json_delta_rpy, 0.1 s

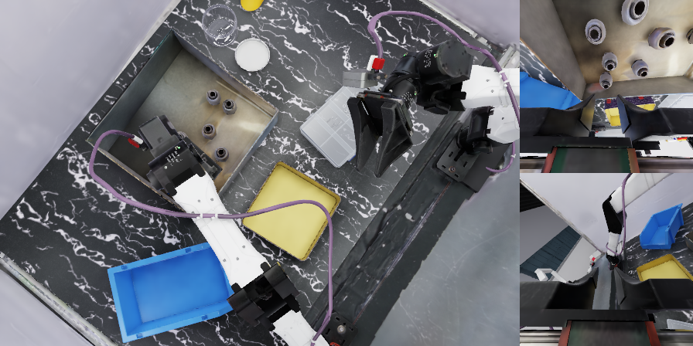R 194 -34 315, -4 99 13, 74 12 -66, 36. L 437 154 101, 12 -3 -99, -10 -100 1, 46. Camera 274 166 1027, 8 -11 -99, -80 -59 0

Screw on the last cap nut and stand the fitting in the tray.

{"left": {"position": {"x": -3.3, "y": 1.5, "z": 8.9}, "rotation": {"roll": -0.1, "pitch": -3.3, "yaw": 0.0}, "grip": 0.51}}
